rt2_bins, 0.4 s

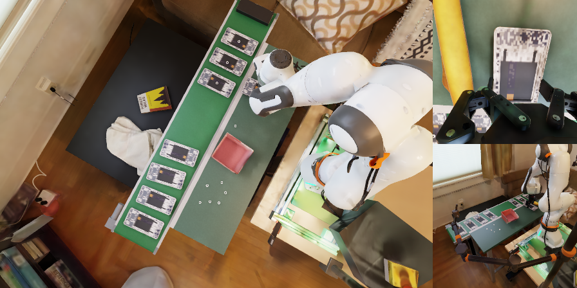R 380 -179 308, -1 0 -100, -14 99 0, 80. Camera 374 217 1407, 5 -8 -100, -85 -52 0

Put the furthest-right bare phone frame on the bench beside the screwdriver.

0 127 127 122 128 128 128 141
